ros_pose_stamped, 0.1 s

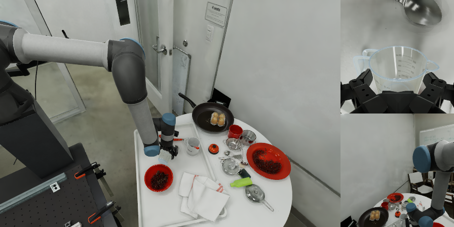R 506 -196 41, -20 -12 -97, 50 -87 1, 85. Camera 175 -684 1019, 42 56 -71, 80 -60 0
pose: {position: {x: 0.5065, y: -0.1960, z: 0.0412}, orientation: {x: 0.959, y: 0.257, z: -0.112, w: 0.033}}
gripper: {position: 0.0848}

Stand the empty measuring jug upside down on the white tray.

pose: {position: {x: 0.5059, y: -0.1993, z: 0.0434}, orientation: {x: 0.966, y: 0.259, z: -0.022, w: 0.007}}
gripper: {position: 0.0850}
